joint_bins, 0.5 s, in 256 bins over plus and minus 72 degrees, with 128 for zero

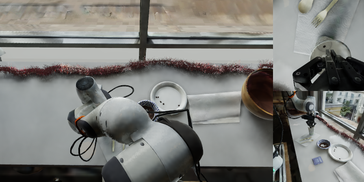R joints 4 9 28 -136 -6 144 -4, 425 273 92, -2 2 -100, -66 75 3, 8. Camera 82 81 1039, 46 -1 -89, -2 -100 0

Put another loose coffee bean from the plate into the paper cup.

128 128 129 129 128 127 128 0
